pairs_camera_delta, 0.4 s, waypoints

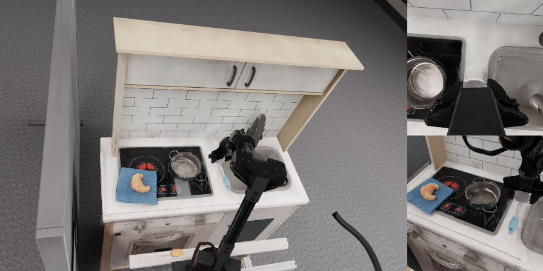R 52 72 1030, -33 39 86, 92 -6 38, 39. Camera 855, 25 -62 -74

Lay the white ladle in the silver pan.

position x=-65 y=-8 z=-25 rotation rx=-14.6 ry=+1.2 rz=-6.1 grip=-39
